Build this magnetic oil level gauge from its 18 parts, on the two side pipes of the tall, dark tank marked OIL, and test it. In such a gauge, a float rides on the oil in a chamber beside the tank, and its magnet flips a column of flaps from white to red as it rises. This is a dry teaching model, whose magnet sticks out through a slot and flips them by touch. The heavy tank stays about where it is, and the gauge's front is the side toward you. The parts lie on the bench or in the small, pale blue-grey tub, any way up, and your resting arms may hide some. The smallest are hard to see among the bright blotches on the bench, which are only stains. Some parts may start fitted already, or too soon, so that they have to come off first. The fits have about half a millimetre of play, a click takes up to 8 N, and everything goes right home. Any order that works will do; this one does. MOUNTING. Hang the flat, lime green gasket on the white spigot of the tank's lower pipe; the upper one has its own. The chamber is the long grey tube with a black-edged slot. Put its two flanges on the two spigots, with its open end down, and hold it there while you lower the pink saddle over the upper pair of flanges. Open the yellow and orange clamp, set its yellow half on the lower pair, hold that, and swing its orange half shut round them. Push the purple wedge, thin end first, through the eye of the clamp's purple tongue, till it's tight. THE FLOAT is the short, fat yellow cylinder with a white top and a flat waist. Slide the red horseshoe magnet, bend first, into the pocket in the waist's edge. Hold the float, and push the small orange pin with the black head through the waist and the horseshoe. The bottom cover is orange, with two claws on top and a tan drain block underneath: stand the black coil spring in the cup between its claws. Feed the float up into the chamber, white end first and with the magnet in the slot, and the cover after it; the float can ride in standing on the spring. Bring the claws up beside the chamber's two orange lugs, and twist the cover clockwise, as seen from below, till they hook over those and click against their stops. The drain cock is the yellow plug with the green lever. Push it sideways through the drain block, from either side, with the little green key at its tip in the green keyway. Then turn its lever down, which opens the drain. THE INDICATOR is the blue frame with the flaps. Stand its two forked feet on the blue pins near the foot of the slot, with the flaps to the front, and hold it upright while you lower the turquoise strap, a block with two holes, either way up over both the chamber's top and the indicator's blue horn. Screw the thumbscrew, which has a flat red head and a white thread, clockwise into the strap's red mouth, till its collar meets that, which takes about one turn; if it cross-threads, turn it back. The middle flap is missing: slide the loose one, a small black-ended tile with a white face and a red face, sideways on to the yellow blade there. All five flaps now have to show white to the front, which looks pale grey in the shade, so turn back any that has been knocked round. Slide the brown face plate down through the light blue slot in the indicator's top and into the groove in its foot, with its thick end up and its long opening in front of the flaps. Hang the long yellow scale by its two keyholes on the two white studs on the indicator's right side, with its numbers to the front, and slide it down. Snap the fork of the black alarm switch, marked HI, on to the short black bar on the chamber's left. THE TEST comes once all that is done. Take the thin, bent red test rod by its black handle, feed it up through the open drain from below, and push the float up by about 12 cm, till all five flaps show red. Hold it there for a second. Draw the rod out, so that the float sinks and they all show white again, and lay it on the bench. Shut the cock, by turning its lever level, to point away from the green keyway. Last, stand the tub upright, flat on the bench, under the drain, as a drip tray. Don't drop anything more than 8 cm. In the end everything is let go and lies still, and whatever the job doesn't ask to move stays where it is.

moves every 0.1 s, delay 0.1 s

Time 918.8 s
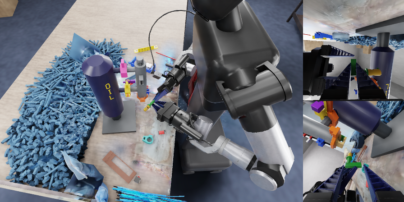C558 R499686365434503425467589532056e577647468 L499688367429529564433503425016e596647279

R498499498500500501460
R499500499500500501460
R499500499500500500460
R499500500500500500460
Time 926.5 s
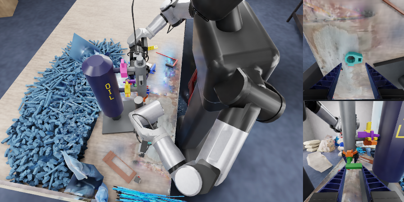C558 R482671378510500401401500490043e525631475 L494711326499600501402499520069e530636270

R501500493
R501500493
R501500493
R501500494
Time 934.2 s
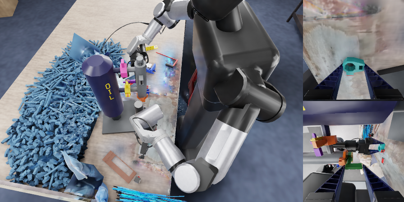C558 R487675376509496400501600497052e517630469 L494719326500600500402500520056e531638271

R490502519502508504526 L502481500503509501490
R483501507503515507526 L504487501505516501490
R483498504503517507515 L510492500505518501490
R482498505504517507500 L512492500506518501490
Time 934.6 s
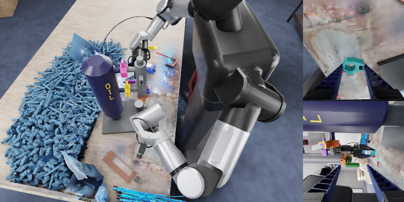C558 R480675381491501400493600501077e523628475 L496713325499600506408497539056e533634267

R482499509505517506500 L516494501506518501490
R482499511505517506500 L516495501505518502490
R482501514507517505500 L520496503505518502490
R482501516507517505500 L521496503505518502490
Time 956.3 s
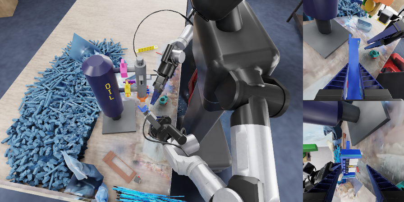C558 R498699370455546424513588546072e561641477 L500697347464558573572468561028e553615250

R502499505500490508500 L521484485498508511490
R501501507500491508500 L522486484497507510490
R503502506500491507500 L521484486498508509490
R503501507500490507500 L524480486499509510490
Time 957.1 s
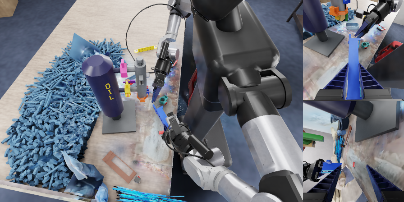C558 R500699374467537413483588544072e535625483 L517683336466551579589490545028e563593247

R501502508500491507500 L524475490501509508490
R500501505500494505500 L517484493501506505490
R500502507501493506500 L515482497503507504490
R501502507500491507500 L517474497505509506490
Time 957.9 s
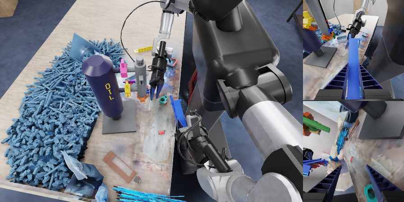C558 R501700379480531407460584537072e526621481 L530665334476537590597500526028e558575250

R500502508500491508500 L507475506509507504490
R501503508500491508500 L502477509510507503490
R501504510499488510500 L498472515514507503490
R499504507500491507500 L496481511510505503490
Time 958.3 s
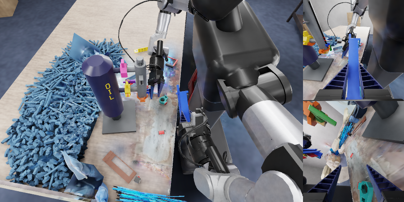C558 R502701383493528404442577527072e521620479 L533652339485518597599501515028e559577250

R500504508500491507500 L493483512511504502490
R502503509499487510500 L490478518516505502490
R500506512500486512500 L485477521519504503490
R500505511499486513500e497507494 L482480520519503503490
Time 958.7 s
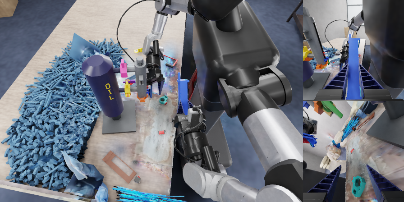C558 R503702386504527404431571517072e519621476 L530644345491500600600500509028e562588247

R501506511499486512500e498508494 L480482520519502502490
R499505510499487512500 L479485520519502502490
R500505509499486513500 L478488518519501502490
R500505509499486512500 L476490517518501501490e493562521
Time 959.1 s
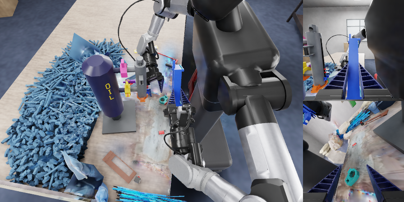C558 R504704390519527406418557500072e516624473 L522637354494471596600500506028e563614249

R501506509500486512500 L476493516518500501490e491559527
R501506509500485512500 L474493514519498502490
R501506507499485512500 L475497511519498501490
R500506506499486512500 L474499509519498501490
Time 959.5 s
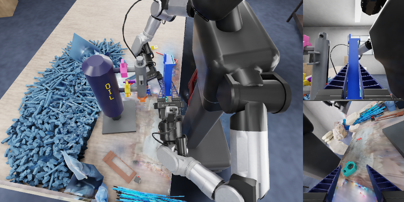C558 R506707394534531411411542480072e513625469 L513633360495445584600500506028e559637260

R501506506499486512500 L474501505515498501490
R502505505499486511500e496502494 L477502502510499501490
R501503502500492507500e499502497 L485503501504499500490
R499502500499492508500 L493502501
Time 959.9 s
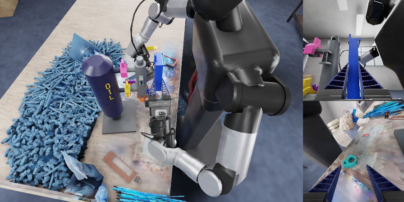C558 R507709396546536419412528462072e510626465 L504632362494430571600500507028e553649272

R502504502499487511500 L498501500
R502504500499485512500
R503505500499486512500
R504505498498486512500
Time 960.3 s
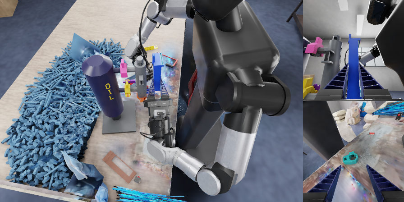C558 R508711397555544429418512444072e507624462 L503633362494430571600499508028e552650273

R504504498499485512500
R504503496499490507500
R503502494499496503500
R504503496500498502500
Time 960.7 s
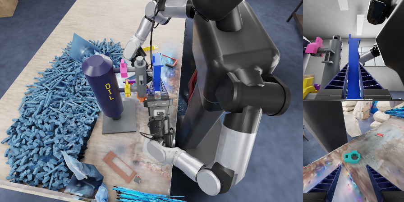C558 R510713396559549436426502433072e505623461 L503633362494430571600499508028e552650273

R504503496
R503503497500498502500
R503503497
R502501497
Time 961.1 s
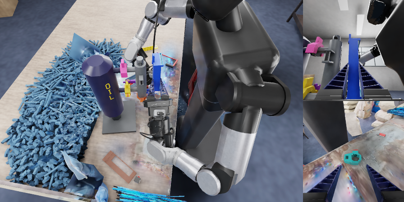C558 R511714395560550437427501431072e505623461 L503633362494430571600499508028e552650273

hold
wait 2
R504503496
R509506494
R511507494
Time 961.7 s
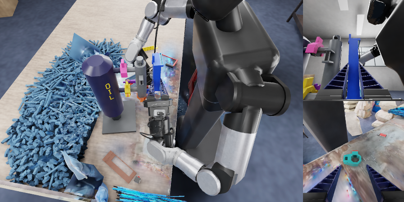C558 R513715393560551438428500431072e505624460 L503633362494430571600499508028e552650273

R507505496
R505504496
R505503496
R505503496
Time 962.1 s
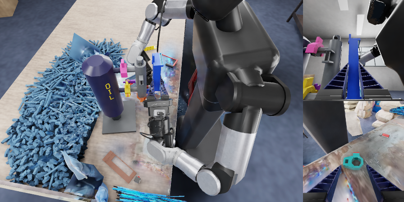C558 R515717391560550438428500431072e506625460 L503633362494430571600499508028e552650273

R504503496
R504503496e504507501
R505503496e505507501
R503501495
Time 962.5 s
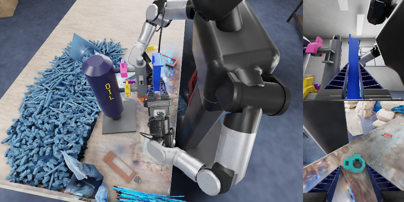C558 R517719390560551438428500431072e507627460 L503633362494430571600499508028e552650273

R501501498500500500460
R500500499500500500460
R499500500500500500460
R499500500500500500460
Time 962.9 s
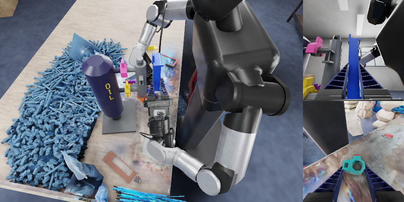C558 R518719389560550438428500431056e507627460 L503633362494430571600499508028e552650273

R499500500500500500460
R499500500500500500460
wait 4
R500489500499501500490
R500477499499502500490
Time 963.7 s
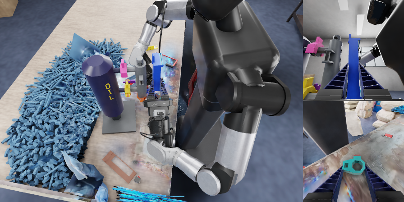C558 R517718389560550438428500431056e507627461 L503633362494430571600499508028e552650273

R499474497495508500490
R499476495491514500490
R500478495491516500490
R499475492490516500490
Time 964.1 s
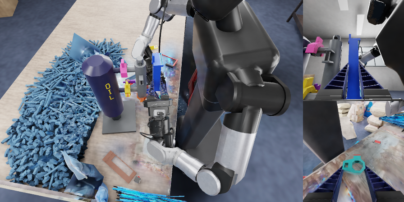C558 R516709388550545426419495442056e512622470 L503633362494430571600499508028e552650273

R498472489490516500490
R498473489490517500490
R497472487490516500490
R498472487490516499490
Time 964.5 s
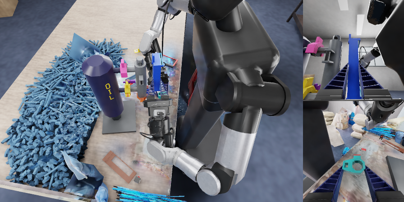C558 R514696383526532409406487468056e524620480 L503633362494430571600499508028e552650273

R497473486490516500490
R497475487491516500490
R497476488490517499490
R497478489490516499490
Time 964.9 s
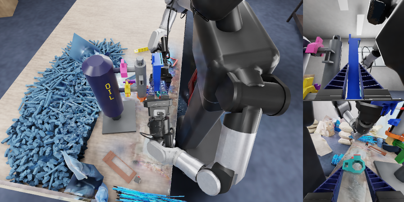C558 R511686377503518402402483494056e536621485 L503633362494430571600499508028e552650273

R498482491490516499490
R497483491490517500490
R499489494490517499490
R500492496490516499490
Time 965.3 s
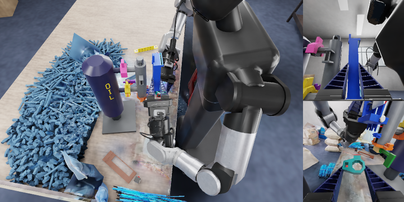C558 R510680374479505402403484520056e549627486 L503633362494430571600499508028e552650273

R500496499494510500490
R500499500498503500490
hold
hold
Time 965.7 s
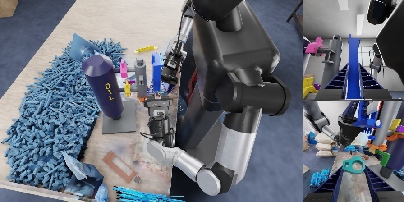C558 R509679374471500404405485529056e556631485 L503633362494430571600499508028e552650273

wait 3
L496501500
L492501499501500501490
L492500499
L495500499
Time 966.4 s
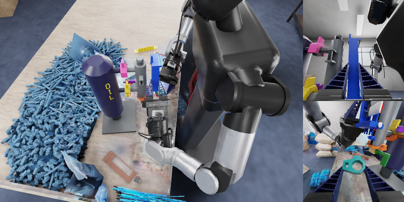C558 R509679374471500404405485528056e556631485 L500633362494430571600500508028e551650274

L496500499
L495500499
L494501500500499500490
L494501500
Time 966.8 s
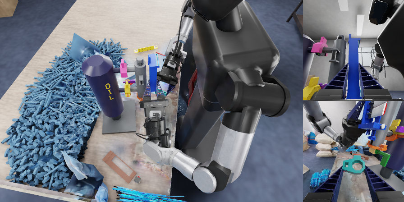C558 R509679374471500404405485528056e556631485 L499633361494430571600500508028e549650274

L495500499
L498499499
hold
hold
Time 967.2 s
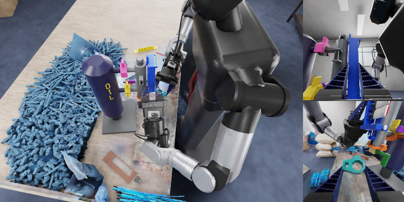C558 R509679374471500404405485528056e556631485 L497634361494430571600500509028e549651275

hold
L500502500
L500504500501500500490
L500505500
L500506501
L500506501
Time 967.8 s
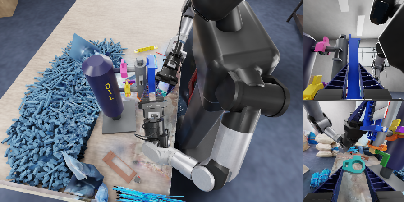C558 R509679374471500404405485528056e556631485 L497635361494429570600500509028e548651276

L500506501
L500506501
L500507501
L500508502
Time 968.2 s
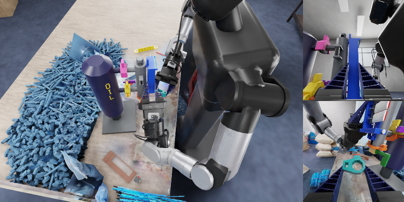C558 R509679374471500404405485528056e556631485 L497636361494429570600500508028e548652277

L500507502498499500490
L500506502
L500500500500500500490
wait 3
R505488504497495494490
R509476508494490489490
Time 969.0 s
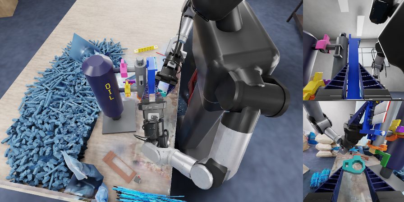C558 R510678374473499404405488527056e555629486 L497637361494429570600500508028e548652277

R508462512495489491490
R509452512496490492490
R508445510496491494490
R506445508497492495490
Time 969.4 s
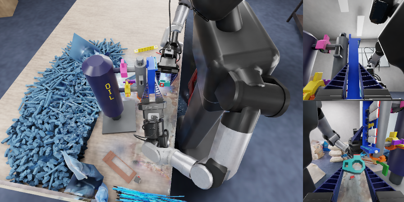C558 R514658379488494401401505512056e547612491 L497637361494428570600500508028e548652277

R502444505499493496490
R500443503500493497490
R498442500501493499490
R495444498502493500490
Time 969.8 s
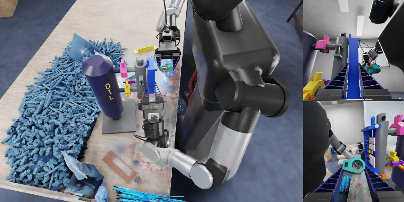C558 R514638381496494400401511503056e545594493 L497637361494428570600500508028e548652277

R491445495504494501490
R488446493505494501490
R485448488507494503490
R480450485509495504490
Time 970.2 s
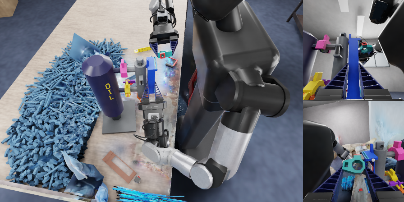C558 R510616378505500400401513495056e544577491 L497637361494428570600500508028e548652277

R473455481513496507490
R468460478515496508490
R466467476515498509490e450530492
R465474475516499509490e445520484
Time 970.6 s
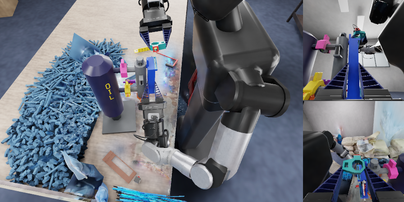C558 R501601371512520403401510490056e536578488 L497637361494428570600500508028e548652277

R471479479513500508490e453508481
R478490483512500507490e463497480
R485500488511499505490
R489504491510500504490
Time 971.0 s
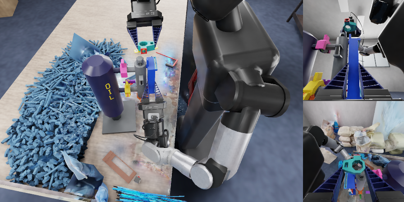C558 R492598364510539409401503490056e521581482 L497637361494428570600500508028e548652277

R492501494506500503490
R496503497503500501490
R497506499503500500490
R498507499503500501490
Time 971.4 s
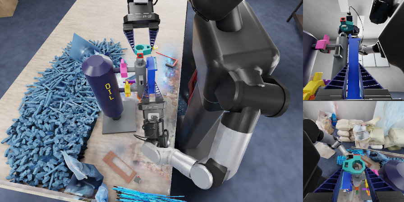C558 R490600362509546412400501490056e517579478 L497637361494428570600500508028e548652277

R498505499
R499505499502500501490
R499505499
R499505499502500500490
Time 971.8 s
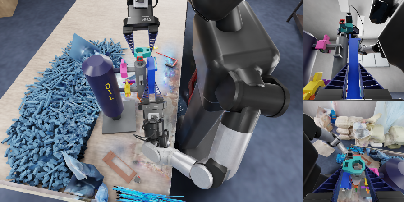C558 R490602362509549413400500490056e516579478 L497637361494428570600500508028e548652277

R499503500
hold
hold
hold
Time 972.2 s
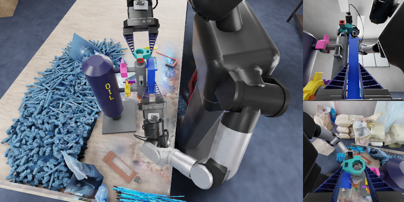C558 R490603362509550414400500490056e515579477 L497637361494428570600500508028e548652277

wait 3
R499502501
R500504502499500501490 L500500501499500500490
R501506502
R502506502
R501504501 L500500501499500500490
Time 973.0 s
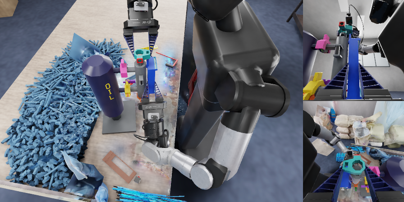C558 R490605362508550414400500490056e516580478 L497637361494429570600500508028e548652277

hold
hold
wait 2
R500500500501501502490
R501501500502501503490
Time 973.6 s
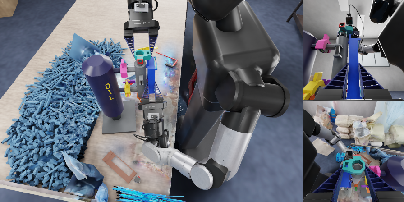C558 R490606363507550414400499491056e517580478 L497637361494429570600500508028e548652277

R501502500
R500504500
R499505500
R500506501
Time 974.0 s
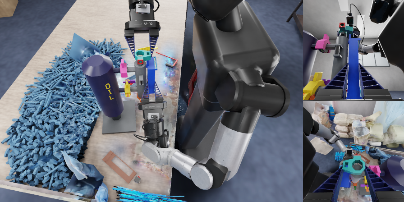C558 R490607363506551414400497491056e517579479 L497637361494429570600500508028e548652277

R500505501
R500505500
R500507500
R501508500
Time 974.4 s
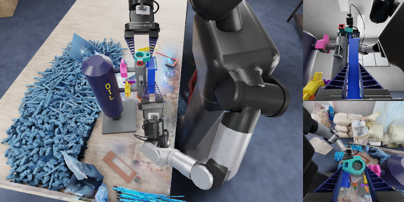C558 R489608363506551414400497491056e517580479 L497637361494429570600500508028e548652277

R501509500
R501508500
R502508500
R502507500
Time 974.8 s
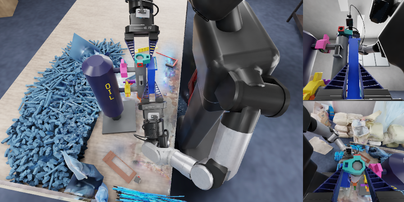C558 R489611363506551414400497491056e517580479 L497637361494429570600500508028e548652277

R502507500
R502509500
R500500500500500500490
R500500500
